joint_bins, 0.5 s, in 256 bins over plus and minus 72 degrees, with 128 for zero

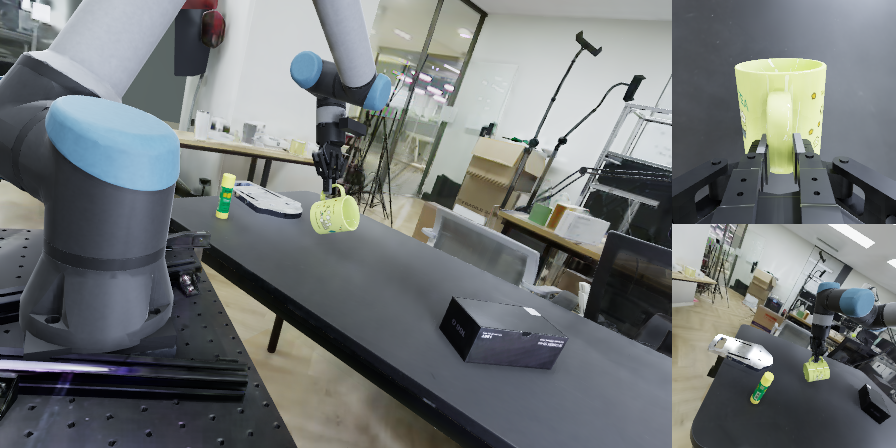R joints -151 -61 91 -110 -111 99, 508 328 136, 3 -40 -92, -93 -34 12, 16. Camera -49 -440 349, 59 75 -30, 80 -53 27

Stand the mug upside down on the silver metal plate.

117 124 127 129 163 112 0
